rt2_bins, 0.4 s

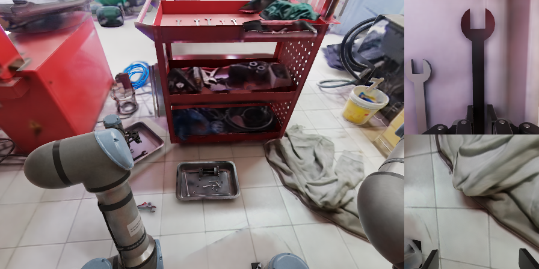R 223 -717 271, 0 38 -93, 0 -93 -38, 88. L 581 368 23, -1 0 -100, -76 -65 1, 20. Camera -106 -15 959, 69 -3 -73, -3 -100 1

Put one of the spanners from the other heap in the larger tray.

0 128 128 128 128 128 128 0 114 127 181 128 128 115 185
